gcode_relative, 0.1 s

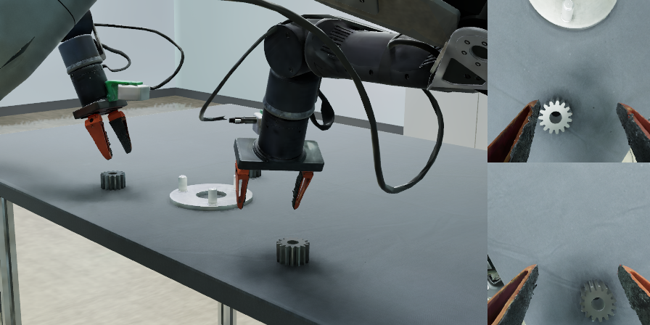R 191 -200 71, 17 37 -91, 84 -54 -7, 67. L 208 191 73, 14 -38 -91, -85 -52 9, 67. Camera -485 -890 353, 66 72 -23, 74 -67 0

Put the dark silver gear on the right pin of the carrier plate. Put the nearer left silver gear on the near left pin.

T1 G91 G1 X-0.9 Y-9.3 Z-3.8 A-0.3 B-0.4 C0.8 S65.5
T2 G91 G1 X2.5 Y4.6 Z-3.1 A-0.2 B-0.7 C-1.1 S66.3
